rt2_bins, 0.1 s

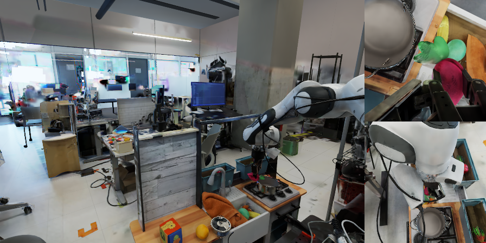R 656 -277 331, -1 5 -100, -41 91 5, 30. Camera 8 585 886, 85 -47 -22, -49 -87 0

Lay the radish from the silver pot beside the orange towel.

0 128 146 126 132 126 111 255
